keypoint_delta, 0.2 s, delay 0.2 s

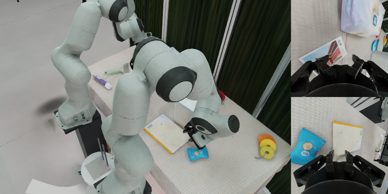R 223 1038 678, -37 84 39, -58 -54 61, 40. L 31 1062 1263, 38 82 -43, 54 -57 -61, 85. Camera 1092, 0 74 67, 100 -1 0

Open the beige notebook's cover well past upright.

R504520502503503497497498503 L479501516502497496497502501
